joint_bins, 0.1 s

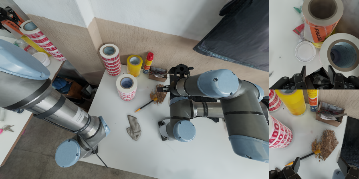R joints -17 -29 -132 -102 71 72, 249 -247 270, 34 0 -94, 0 -100 0, 87. L joints -58 -117 -61 -72 93 -7, 715 617 359, 27 23 -94, 64 -77 0, 55. Camera 77 7 751, 37 -12 -92, -15 -99 7

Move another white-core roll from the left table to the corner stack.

128 128 128 128 128 128 254 127 127 130 128 128 127 159
